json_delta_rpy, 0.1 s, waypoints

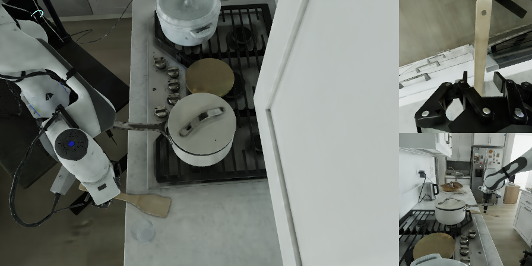R 566 -92 34, 0 0 -100, -45 89 -1, 50. Camera 961 -126 983, -31 34 -89, 75 66 -1

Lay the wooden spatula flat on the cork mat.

{"arm": {"position": {"x": -1.1, "y": -0.1, "z": -24.3}, "rotation": {"roll": 0.3, "pitch": 0.1, "yaw": 0.1}}}
